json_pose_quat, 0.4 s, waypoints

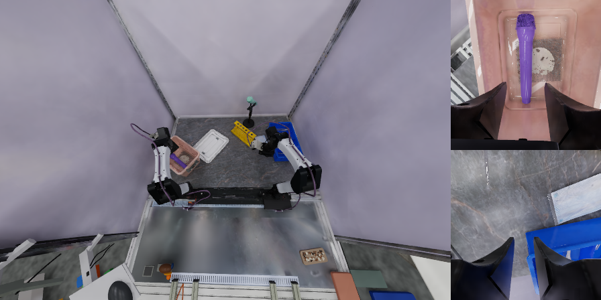R 255 -244 142, 13 23 -96, 99 -14 10, 27. L 247 423 199, 35 45 -82, 78 -63 -1, 50. Camera -164 12 955, 49 4 -87, 1 -100 -4
{"right": {"position": [0.255, -0.244, 0.142], "rotation": [0.046, -0.743, -0.655, -0.126], "gripper": 0.027}, "left": {"position": [0.247, 0.423, 0.199], "rotation": [0.133, -0.862, -0.409, -0.267], "gripper": 0.050}}

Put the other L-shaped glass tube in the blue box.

{"right": {"position": [0.220, -0.148, 0.053], "rotation": [0.066, -0.781, -0.616, -0.083], "gripper": 0.028}}
